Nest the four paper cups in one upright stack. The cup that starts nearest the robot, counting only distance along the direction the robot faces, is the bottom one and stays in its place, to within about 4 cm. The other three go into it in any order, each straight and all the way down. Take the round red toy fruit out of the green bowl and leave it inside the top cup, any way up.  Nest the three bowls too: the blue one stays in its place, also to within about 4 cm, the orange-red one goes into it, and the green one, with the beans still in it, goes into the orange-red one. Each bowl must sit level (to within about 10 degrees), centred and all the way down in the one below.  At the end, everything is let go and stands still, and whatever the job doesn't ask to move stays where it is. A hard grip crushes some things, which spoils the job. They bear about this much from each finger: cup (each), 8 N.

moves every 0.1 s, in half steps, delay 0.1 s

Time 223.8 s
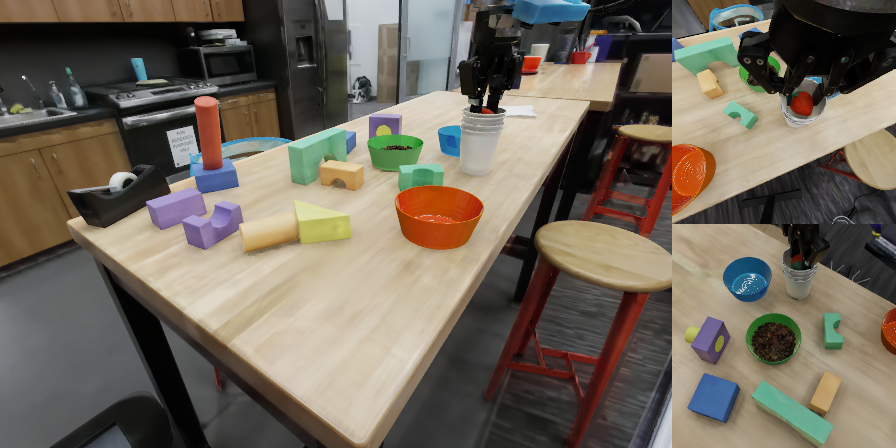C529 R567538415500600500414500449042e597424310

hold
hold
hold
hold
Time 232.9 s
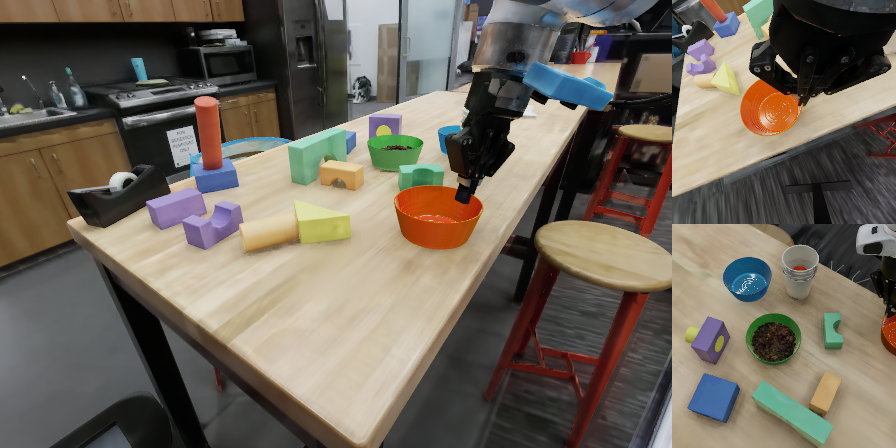C529 R543557364479597487417475450003e609422294

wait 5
R500470500
R500440500
R501394507
R506358513
R512338532
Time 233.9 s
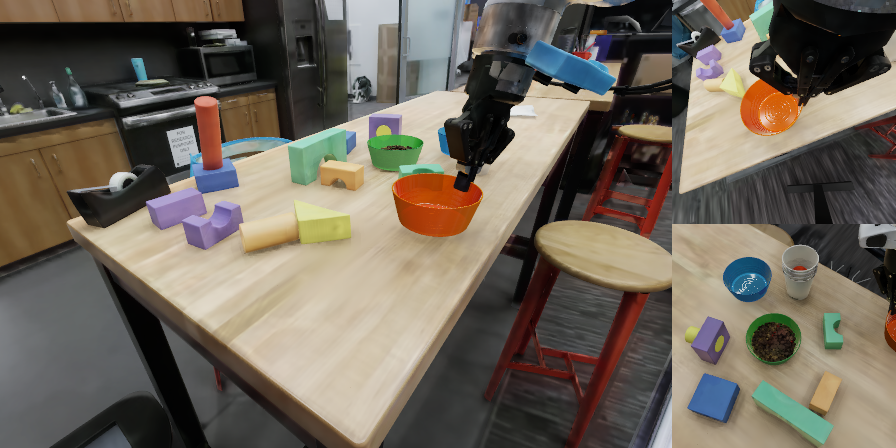C529 R542549364477596486418473449003e613422290

R517334546
R522350572500504494498
R523368592500504492498
R524406602499504490498
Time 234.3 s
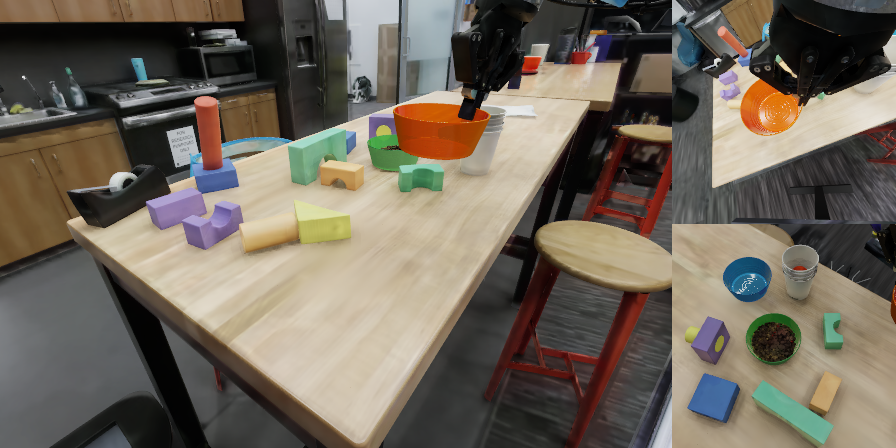C529 R542525370475596487419472448003e620424283

R524438608498504489498
R522464609496502487498
R519486590495500488498
R518498592495498488498
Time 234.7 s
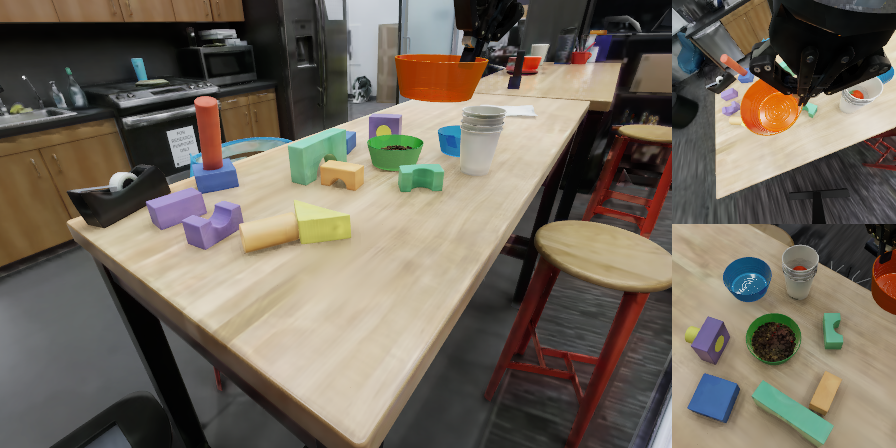C529 R544513383474596489418472450003e617423286

R516502596496498490498
R514502606495498491498
R511502590496498493498
R511506593495498494498
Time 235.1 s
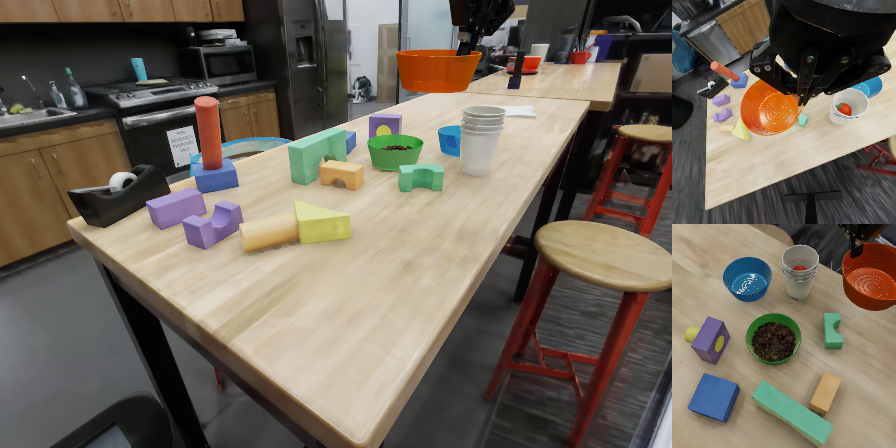C529 R547512395476597489417474450003e610422294

R512512594495498494498
R514514603495498494498
R514514587495498494498
R518520589495498494498
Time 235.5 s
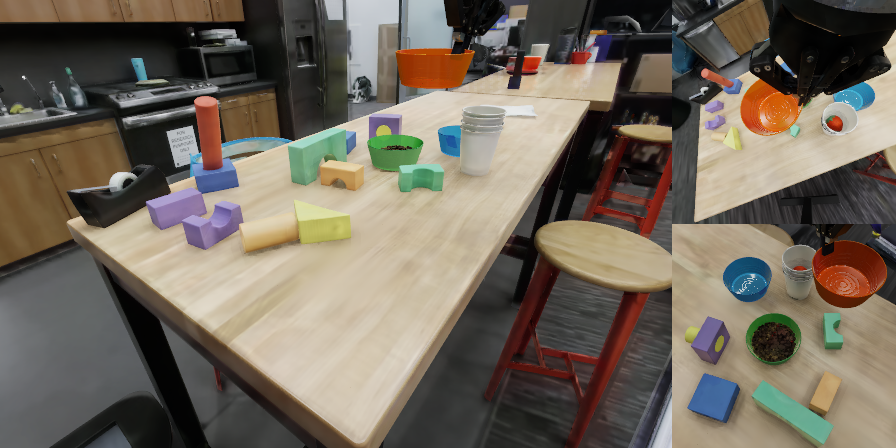C529 R549512407477597490417475450003e603422303

R523524592493498495498
R529528598495500497498
R525524585495500497498
R529530584495498494498
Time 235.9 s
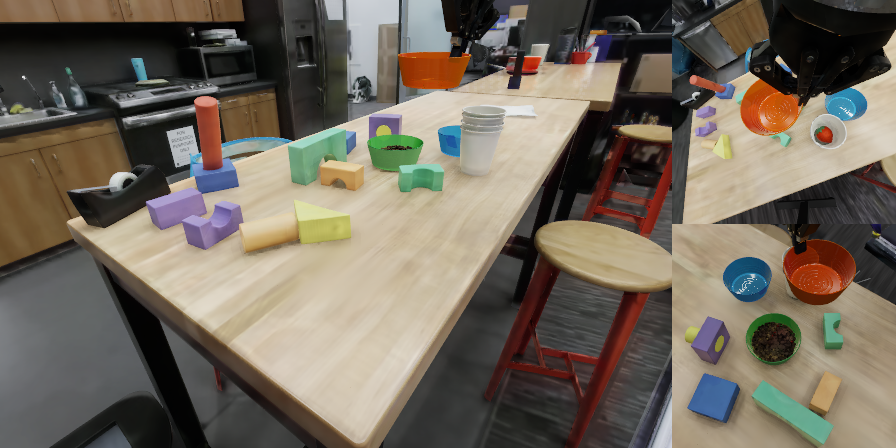C529 R552514419477597489417475450003e596424311

R534534583495498494498
R539538588496498496498
R536534576495498497498
R541540573495498497498
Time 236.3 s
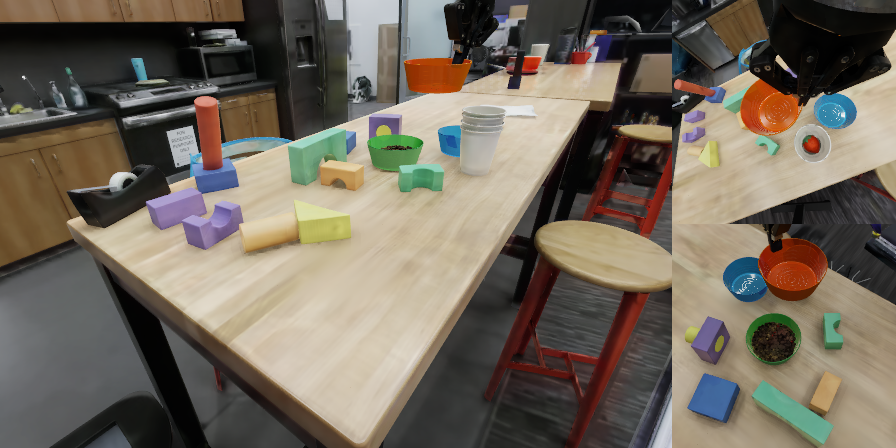C529 R557518429477597489417475450003e591427320

R546544572495498497498
R553548576
R543542563
R548548562495498497498
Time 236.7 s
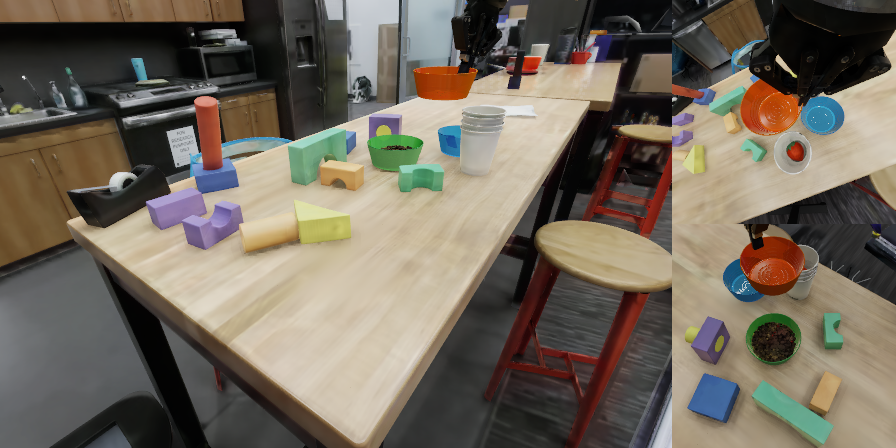C529 R564523438478597489417475450003e587432328

R552552561
R556554560
R551550554
R546546545
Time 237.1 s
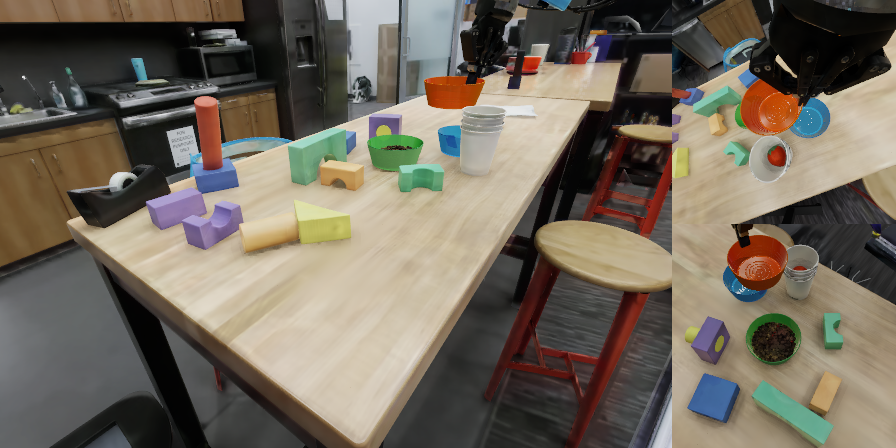C529 R571528445478597489417476450003e586436335

R538540539
R531536531
R527532527
R523528522
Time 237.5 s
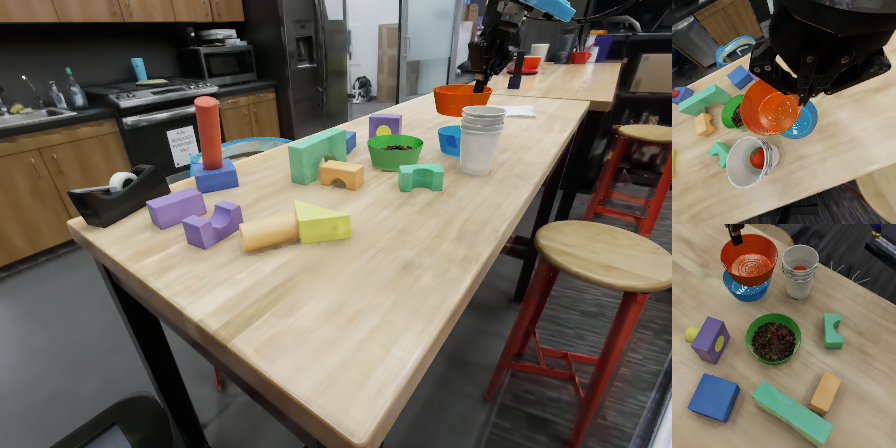C529 R577533450479597489417476450003e585440340

R520526519
R516524518
R515524516
R515524516
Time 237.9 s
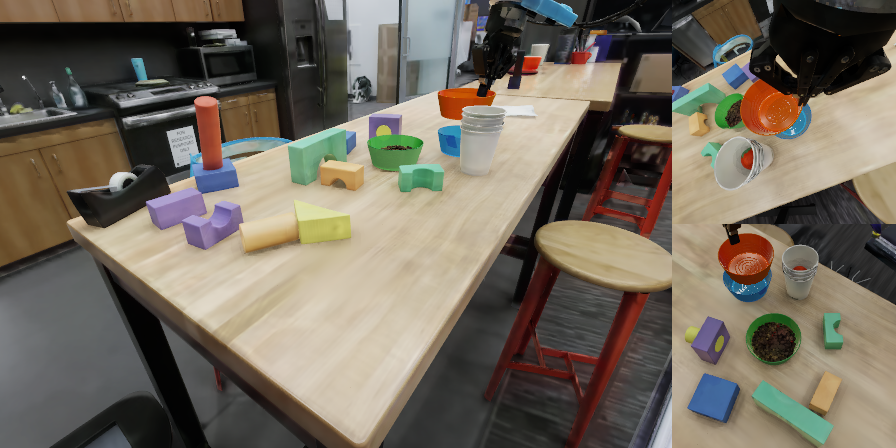C529 R580535452479597489417476450003e585442343

R515522516
R511520512
R507518510
R504514507
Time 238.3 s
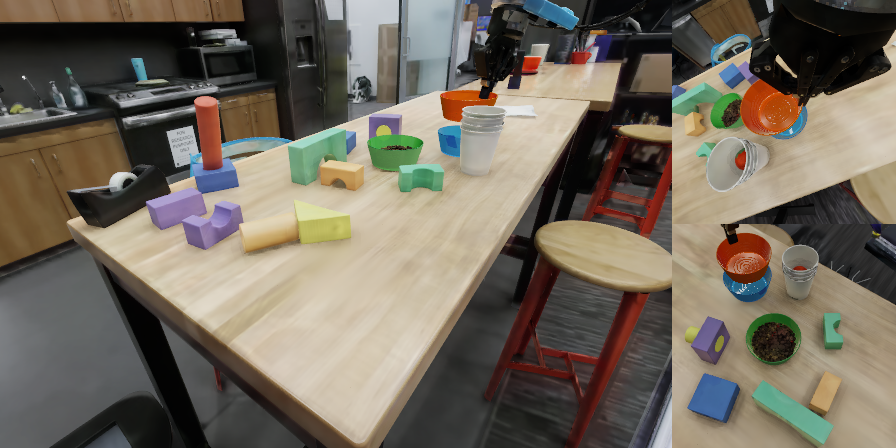C529 R582536453479597489417477450003e586443344

R501514507
R501512504
R501514504
R503512506
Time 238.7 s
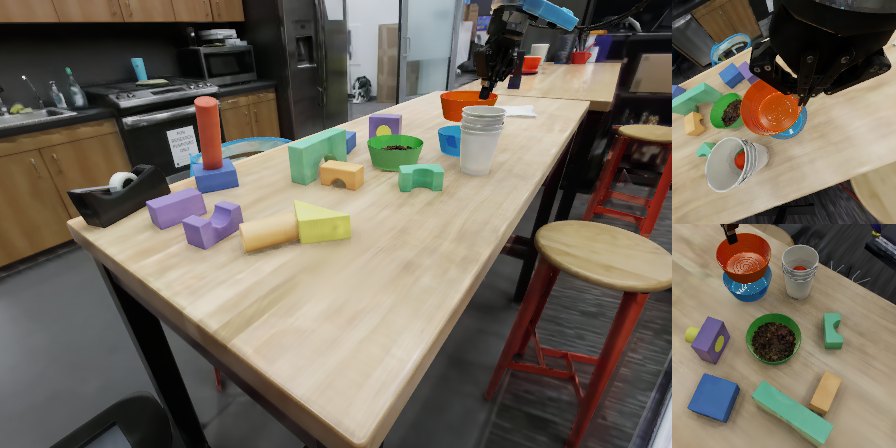C529 R582537453479597488417476450003e586443345

R501510504
R501504504
R499500501
hold
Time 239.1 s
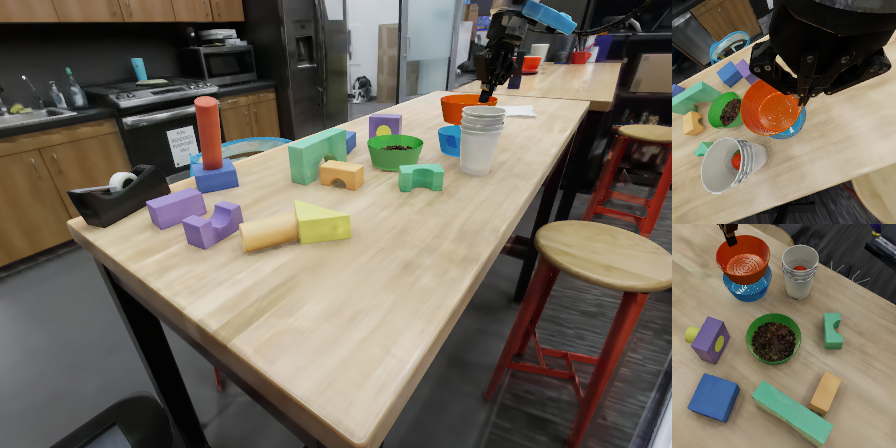C529 R582539454479597486417475450003e586445346

R499496499
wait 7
R502520496
R502536496
R503548497
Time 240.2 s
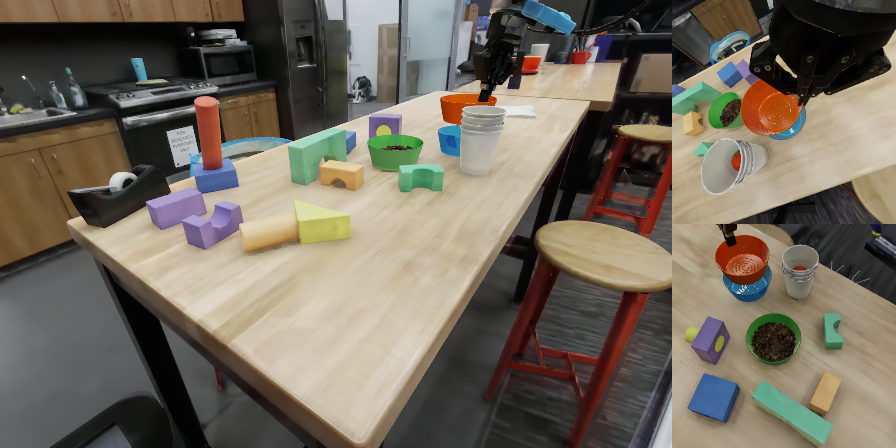C529 R582539454479597486417475450003e586445347

R501544501
R503544506
R504538507
R504536507
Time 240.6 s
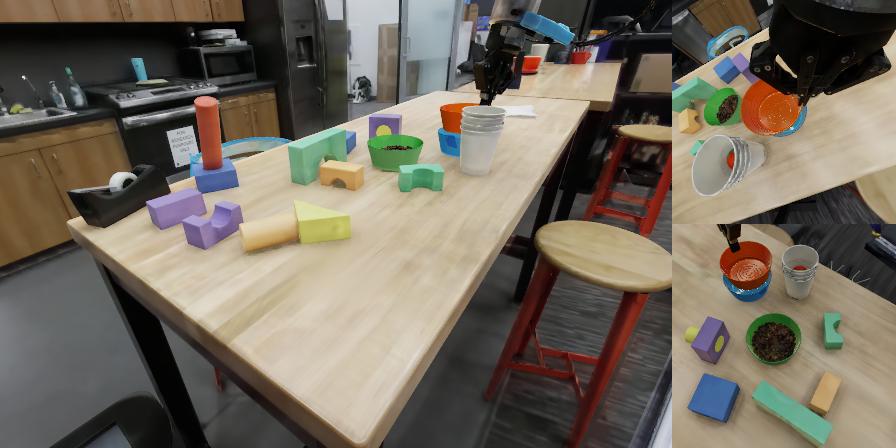C529 R582544453479597485417474450003e585446348

R504534507
R502532509
R502532509
R502532509
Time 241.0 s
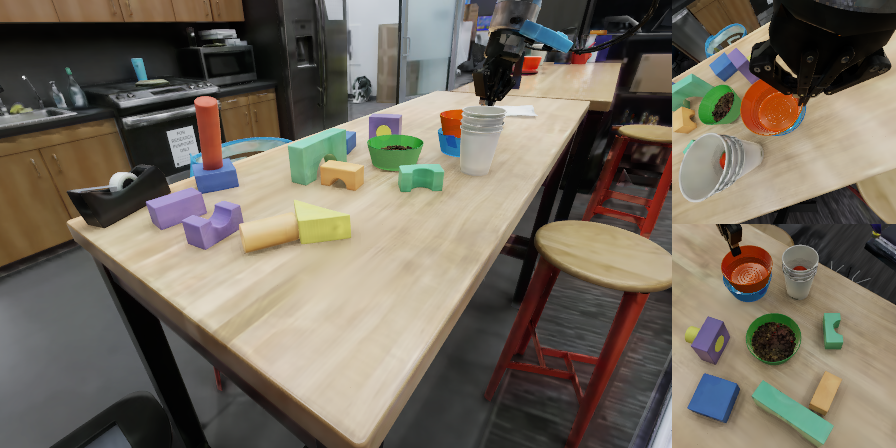C529 R583547453479597485417474450003e585447348

R501528507
R501522507
R501516507
R501512507
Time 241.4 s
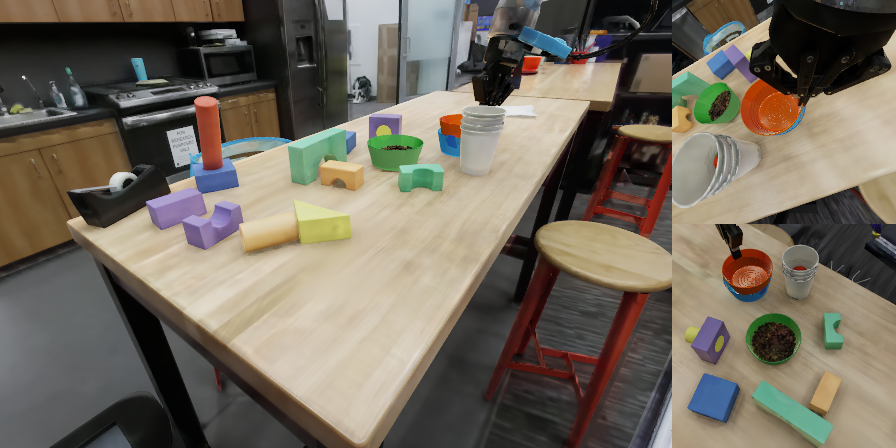C529 R583550453479597485417474450003e585448349

R501510507
R501510504
R501508501
R501504501
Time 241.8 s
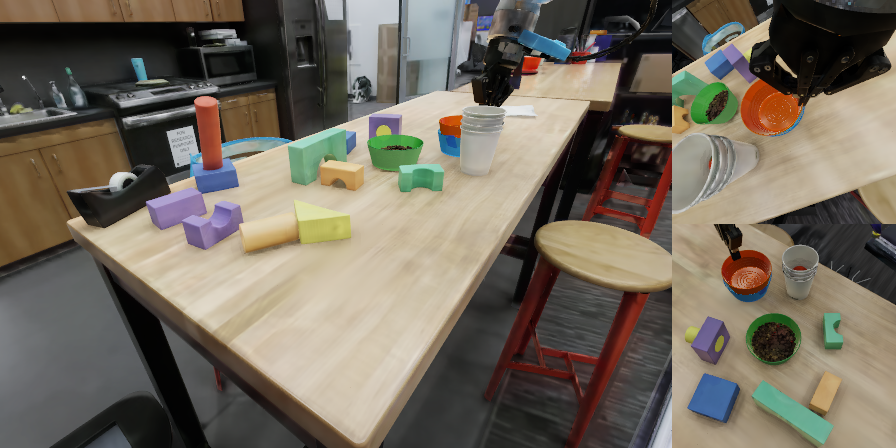C529 R583551454479597486417475450003e585448349

hold
hold
hold
R500498500500500500520
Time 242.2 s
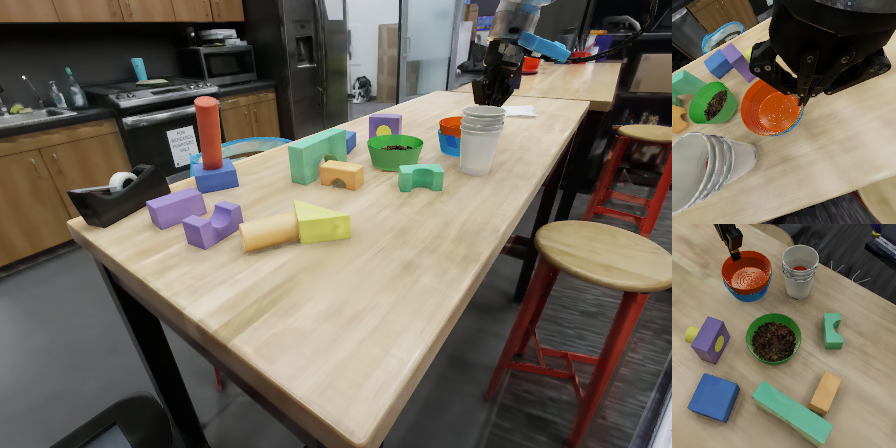C529 R583551454479597487417475450003e585448349

R500498500500500500520
R500498500500500500518
R500498500500500500508
hold
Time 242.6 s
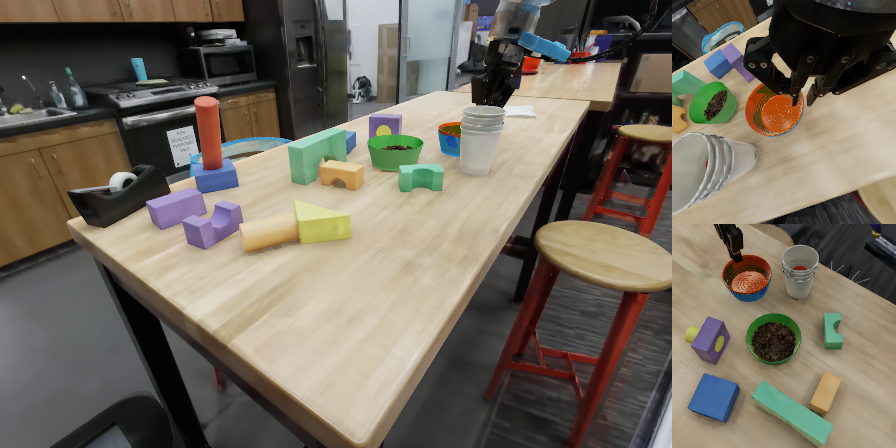C529 R583551454479597487417475450023e585448349

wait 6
R497470500
R496442498
R467442487500500500506
R442452471497500500506
R422470458496502498505
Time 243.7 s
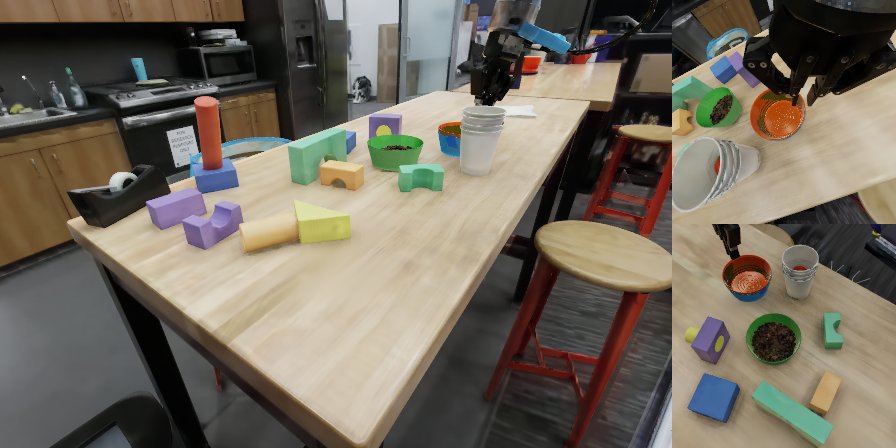C529 R581546455478597489418475449027e585446348

R434488457495502497500
R433500453495502494500
R435506451496504493500
R428508449499504493500
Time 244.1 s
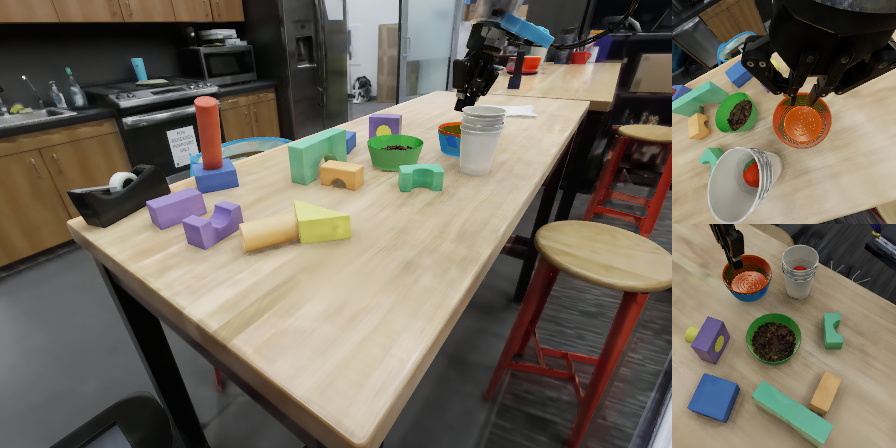C529 R569543451476596487419473448029e583444344

R443506457499504493500
R440508454499504493500
R437510454497504494500
R436512453497504494500
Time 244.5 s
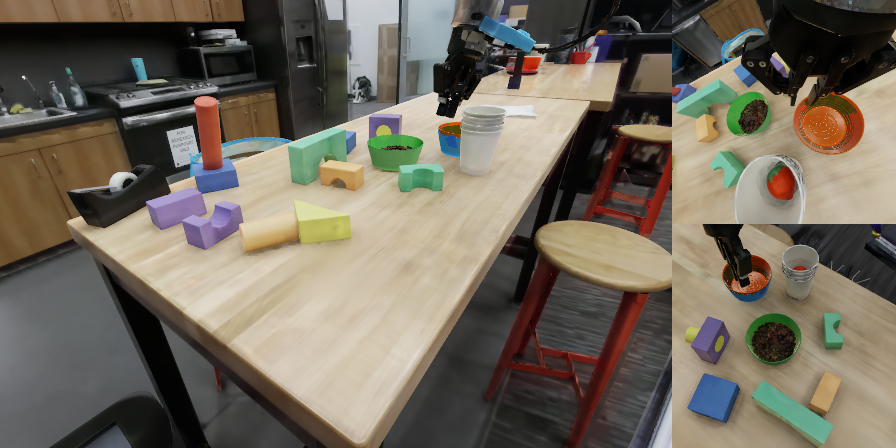C529 R558544447476596487419473449029e580442341

R446510457499504493500
R454510461499504493500
R464510465499504493500
R470510470500502494500
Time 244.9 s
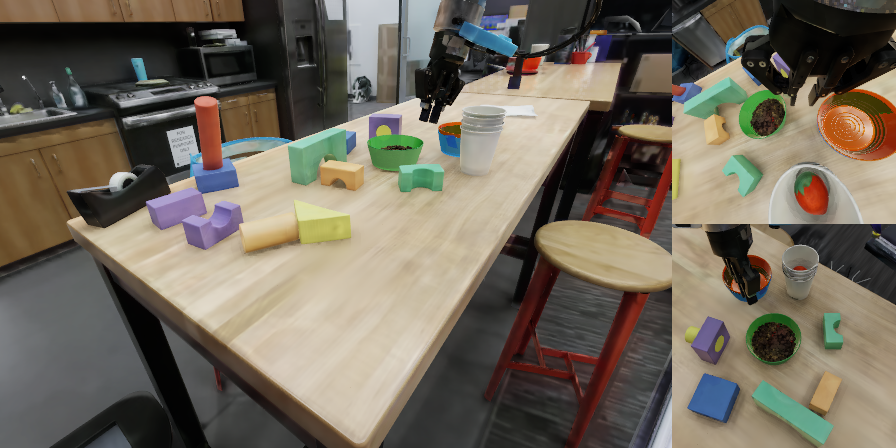C529 R548546443476596487418473449029e578441339

R477510472500502494500
R483510475500504494500
R487508477499504493500
R488506478499504493500
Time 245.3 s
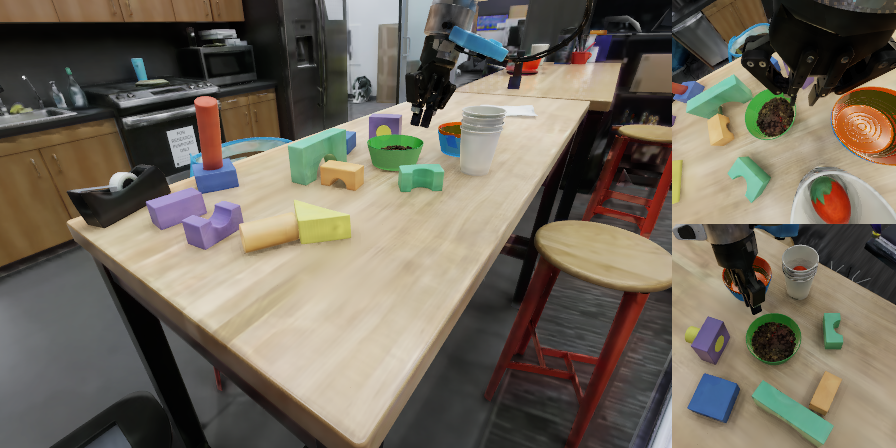C529 R543548441476596487419473449029e577441338

R488504478500504494500
R490504480500504494500
R490504480500502494500
R494504481500502494500
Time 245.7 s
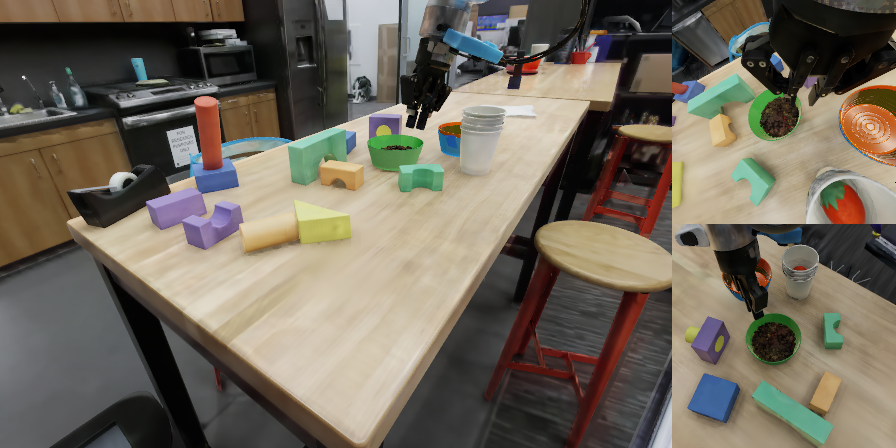C529 R540548440476596487418473449029e576441338

R499502484499504493500
R504502486499504493500
R506500486499504493500
R506500486500502494500
